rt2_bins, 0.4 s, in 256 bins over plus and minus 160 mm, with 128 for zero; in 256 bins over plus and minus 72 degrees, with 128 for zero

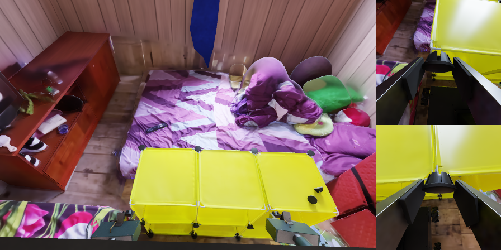R 321 -391 42, 63 -2 -78, -9 -100 -4, 39. L 312 247 35, 72 -3 -69, 4 -100 9, 39. Base. Camera 108 -1 878, 66 0 -76, 2 -100 2

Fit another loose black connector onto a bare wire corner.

0 122 132 96 124 127 135 150 128 141 107 136 123 125 148 128 128 128
